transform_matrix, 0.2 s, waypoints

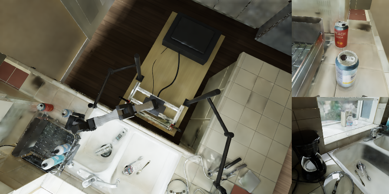R 393 -486 129, 14 -91 -40, -99 -15 0, 74. Camera 136 -12 1233, -13 -7 -99, -46 89 0
matrix: 0.064 -0.988 0.140 0.393 -0.392 -0.153 -0.907 -0.486 0.918 0.003 -0.397 0.129; gripper: 0.074

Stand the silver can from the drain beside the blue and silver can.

matrix: 0.208 -0.955 0.213 0.405 -0.519 -0.292 -0.803 -0.423 0.829 0.057 -0.556 0.079
